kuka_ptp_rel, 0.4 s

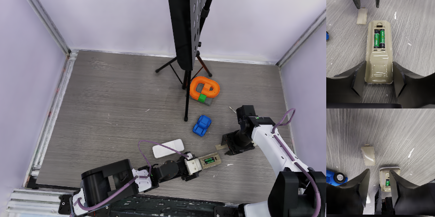R joints 4 97 62 -58 1 74, 263 -256 43, -5 -3 -100, -94 -33 5, 38. L joints -66 119 41 62 3 1, 190 -138 18, 35 -89 -28, -93 -36 0, 49. Camera 61 6 892, 40 2 -92, 7 -100 1

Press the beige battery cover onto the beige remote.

R: PTP_REL {A1 -1.09, A2 1.97, A3 0.08, A4 1.75, A5 -0.09, A6 -0.89}
R: GRIP(38.5)
L: PTP_REL {A1 0.10, A2 0.06, A3 0.02, A4 0.04, A5 0.09, A6 0.03}
L: GRIP(7.3)
